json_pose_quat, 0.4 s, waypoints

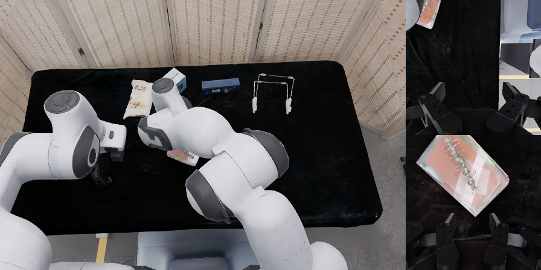R 551 91 46, 0 -1 -100, -36 93 -1, 50. L 323 246 295, -4 -1 -100, -100 0 4, 85. Camera -4 -46 1139, 45 2 -89, 0 -100 -2
{"right": {"position": [0.551, 0.091, 0.046], "rotation": [0.001, 0.182, -0.983, 0.004], "gripper": 0.050}, "left": {"position": [0.323, 0.246, 0.295], "rotation": [0.017, 0.706, -0.708, -0.010], "gripper": 0.085}}

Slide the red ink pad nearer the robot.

{"right": {"position": [0.546, 0.089, 0.021], "rotation": [-0.001, 0.182, -0.983, 0.002]}}
